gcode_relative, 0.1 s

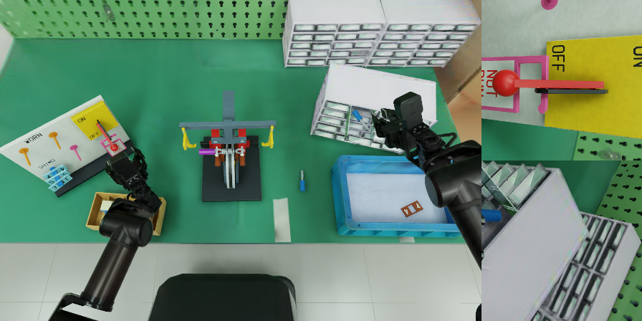R 626 -400 265, 83 18 -53, 38 -88 28, 21. L 559 373 106, 76 58 -30, 61 -79 0, 77. Camera 138 -19 990, 43 1 -90, 2 -100 0

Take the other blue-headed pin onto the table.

T1 G91 G1 X2.3 Y4.9 Z-5.5 A-1.4 B7.7 C-0.4 S20.9
T2 G91 G1 X0.5 Y0.5 Z0.1 A0.0 B0.0 C0.0 S78.0
